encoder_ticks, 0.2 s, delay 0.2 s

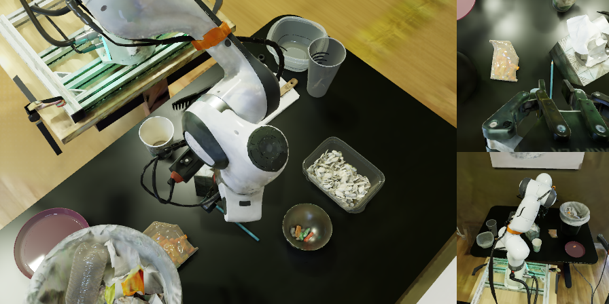R joints -45 31 39 -107 -28 111 -4, 538 -125 202, -31 -7 -95, -18 98 -1, 32. Camera 863 -366 1168, -35 30 -89, 64 77 0
1532,2406,2495,833,1734,3308,2005,32

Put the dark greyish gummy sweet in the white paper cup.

1670,2564,2476,1038,1667,3210,1950,32
